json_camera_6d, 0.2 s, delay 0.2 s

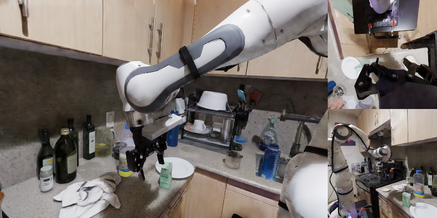R -35 205 519, 21 96 18, -63 28 -72, 88. Camera 502, 8 -98 -17
{"arm": {"position": [-0.035, 0.205, 0.519], "rotation": [0.746, -0.035, -0.665, -0.632, 0.276, -0.724], "gripper": 0.088}}

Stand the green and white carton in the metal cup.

{"arm": {"position": [-0.013, 0.215, 0.598], "rotation": [0.847, 0.021, -0.532, -0.522, 0.224, -0.823], "gripper": 0.088}}
